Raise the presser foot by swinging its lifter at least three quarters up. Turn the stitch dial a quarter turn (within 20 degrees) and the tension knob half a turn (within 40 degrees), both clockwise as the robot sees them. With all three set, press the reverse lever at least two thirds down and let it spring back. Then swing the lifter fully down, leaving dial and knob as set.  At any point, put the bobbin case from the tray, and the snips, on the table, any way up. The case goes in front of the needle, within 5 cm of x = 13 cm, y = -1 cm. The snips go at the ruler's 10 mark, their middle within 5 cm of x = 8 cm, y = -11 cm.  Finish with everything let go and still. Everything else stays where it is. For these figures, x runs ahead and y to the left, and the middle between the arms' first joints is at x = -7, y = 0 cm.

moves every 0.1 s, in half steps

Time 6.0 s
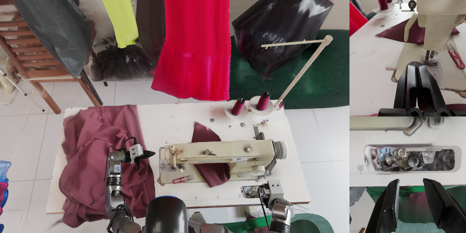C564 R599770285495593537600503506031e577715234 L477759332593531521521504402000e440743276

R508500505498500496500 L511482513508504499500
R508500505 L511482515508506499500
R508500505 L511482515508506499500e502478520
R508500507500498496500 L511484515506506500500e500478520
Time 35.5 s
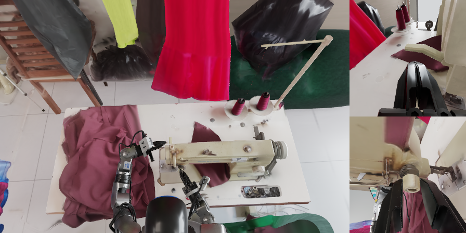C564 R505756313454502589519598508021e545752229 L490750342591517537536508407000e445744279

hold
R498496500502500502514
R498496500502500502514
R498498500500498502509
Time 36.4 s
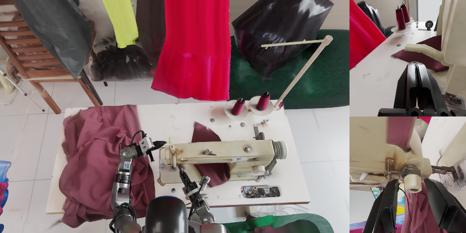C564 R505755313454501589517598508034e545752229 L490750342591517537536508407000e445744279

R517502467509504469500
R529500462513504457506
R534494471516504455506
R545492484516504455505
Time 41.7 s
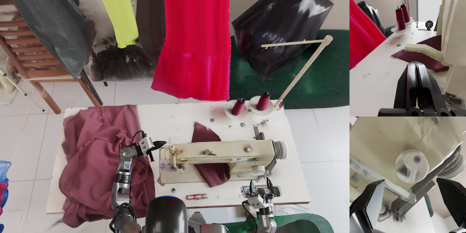C564 R592754305497501600568427503067e564740229 L490750342591517537536508407000e445744279

R499494536
R498498524
R498500520
R496502520
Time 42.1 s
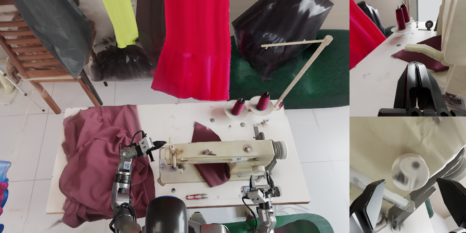C564 R592753309497501600568427503067e565741231 L490750342591517537536508407000e445744279

R496502522
R496502520
R499502518
R499504516
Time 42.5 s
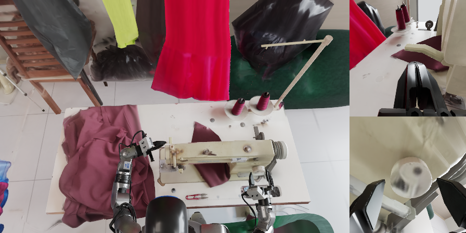C564 R592753312497501600568427503067e565741233 L490750342591517537536508407000e445744279

R499502512
R499502510
R497502510
R497502508500500500494
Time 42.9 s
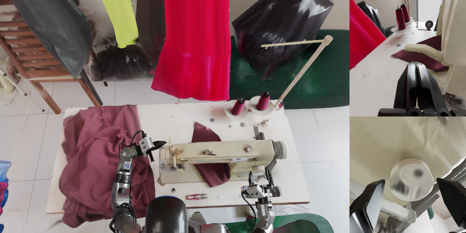C564 R592753313497501600568427503066e565742234 L490750342591517537536508407000e445744279

R498502504500500500494
R498502504500500502488
R498502504500498502488
R498502504500498502488
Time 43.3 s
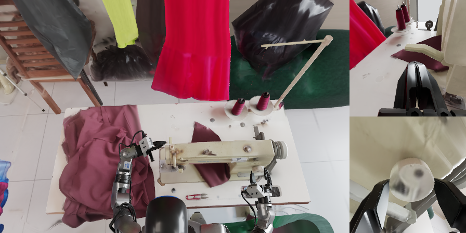C564 R592753314497501600568427503054e565742235 L490750342591517537536508407000e445744279

R498502502500498502490
R498502502498500500494
R498500502498500500494
R498500502496500546494
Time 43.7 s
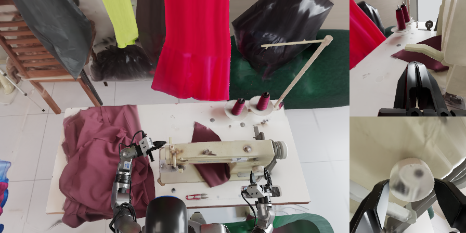C564 R592753314497501600571429503054e565741234 L490750342591517537536508407000e445744279

R498500502497498592504
R498500502496500624500
R498500502498500632500
R498500502497500634500
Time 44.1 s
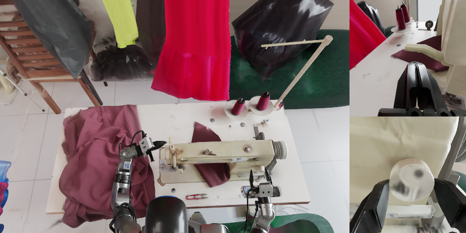C564 R592755314496501600600491504054e565740232 L490750342591517537536508407000e445744279

R498498502497500634500
R498498502495500634500
R498498502496500632500
R498496502497500586500e498506504
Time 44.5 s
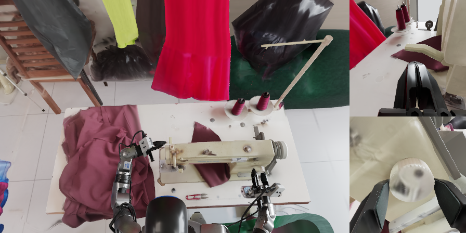C564 R591756314496501600577563502054e566739231 L490750342591517537536508407000e445744279

R500496500499500540500e496508504
R500496500499500510500
R500496500
R500496500
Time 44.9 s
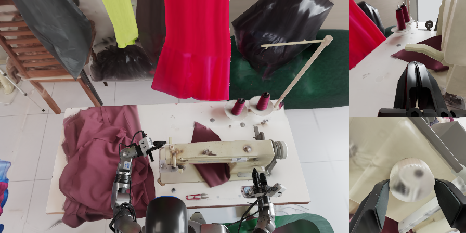C564 R590756314496501600570571502054e566740232 L490750342591517537536508407000e445744279

R500496500
hold
hold
R500496500502500500514
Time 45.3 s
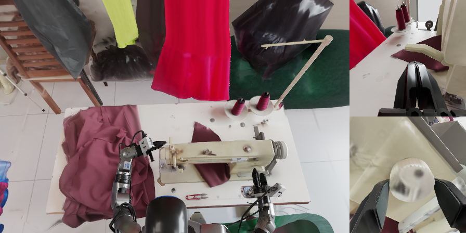C564 R590756314496501600570572501054e566740232 L490750342591517537536508407000e445744279

R500496500502500498512
R502498500500502498507
R506502498
R506504498
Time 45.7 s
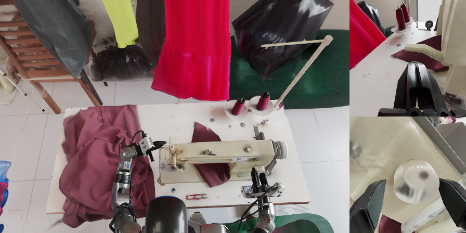C564 R590755314496500600570571503065e566740231 L490750342591517537536508407000e445744279

R504504498
R500502470
R495500441496500500500
R461492455492498499500
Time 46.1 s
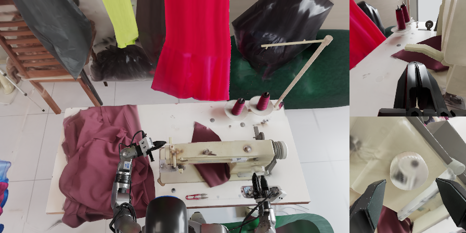C564 R590756307498504600571571499065e564739226 L490750342591517537536508407000e445744279

R431482484488496501500
R414484501484496501500
R413490511484498501500
R414498523484498501500
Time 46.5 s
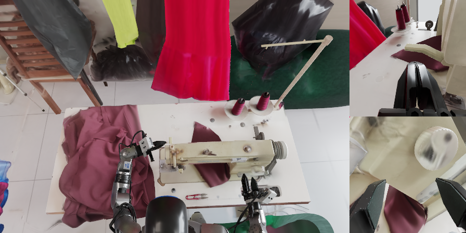C564 R577754307498513599571570492065e560738220 L490750342591517537536508407000e445744279

R432502521488496501500
R456520521492496499500
R474540524
R487554517
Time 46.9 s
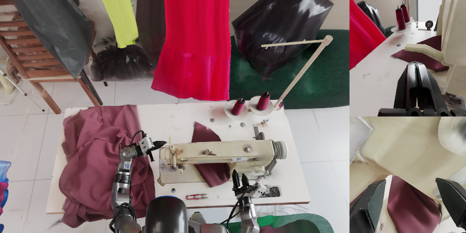C564 R570757311496517599571570491065e558741222 L490750342591517537536508407000e445744279

R494556504
R494548498e479520506
R494542498494500502500e484516505
R492540495492498501500
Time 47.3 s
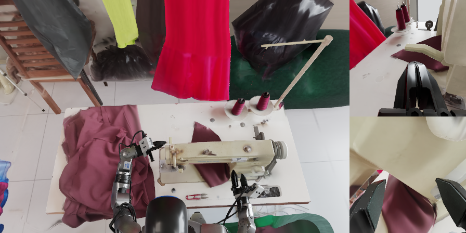C564 R570762312497514599571570492065e556744224 L490750342591517537536508407000e445744279

R492536497494498500500
R492538497494498502500
R490536497492498501500
R490534495492498501500
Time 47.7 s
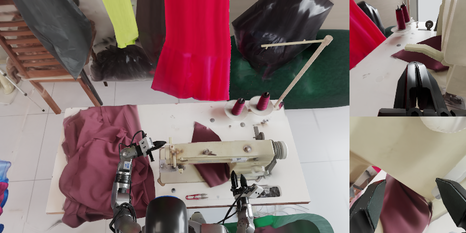C564 R570765312498514599571570492065e555745225 L490750342591517537536508407000e445744279

R488534497492498501500
R488534497492496503500
R486532497492496503500
R486526495492496503500
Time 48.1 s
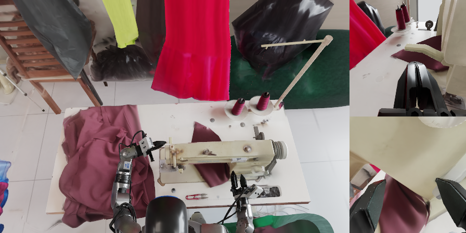C564 R571767312498513599571569492065e555746225 L490750342591517537536508407000e445744279

R488526495492498501500
R488524497492498503500
R488524497492498503500
R488524495490496503500
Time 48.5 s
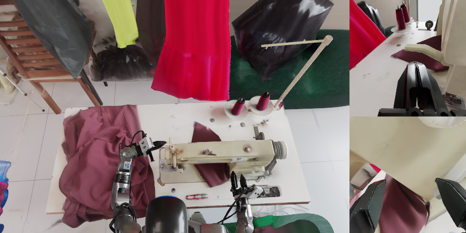C564 R571767312498512599572569493065e555746225 L490750342591517537536508407000e445744279

R488524497490496503500
R488524497490498503500
R488524497490498503500
R488498497490498503500 L500476498500500498500
R488470497490498503500 L500452498503502492500
R488458495494496504500 L504452498503502490500
R491468491494498504500 L508464503503502492500
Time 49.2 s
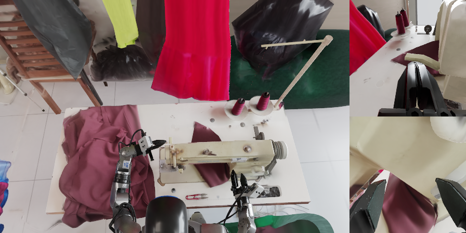C564 R570760312497514599572569493065e556744223 L490745342592515536535508407000e445743279

R495478490494500504500 L512476505502500494500
R495482490492500503500 L514478505
R493474491 L516480503
R493472487 L514484503
